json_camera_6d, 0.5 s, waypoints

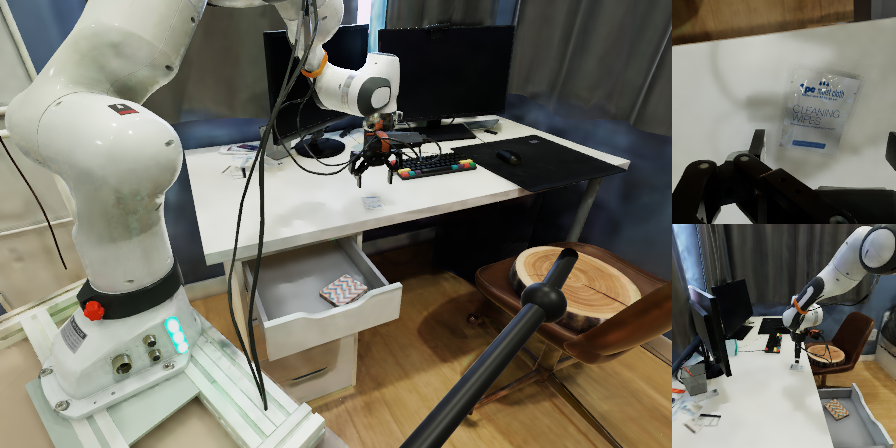R 110 -110 1077, 0 85 53, -97 13 -21, 88. Camera 523, 0 -86 -52
{"arm": {"position": [0.110, -0.110, 1.077], "rotation": [0.252, 0.516, -0.819, -0.968, 0.131, -0.215], "gripper": 0.088}}

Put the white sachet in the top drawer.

{"arm": {"position": [0.118, -0.104, 1.085], "rotation": [0.274, 0.497, -0.824, -0.962, 0.136, -0.238], "gripper": 0.088}}
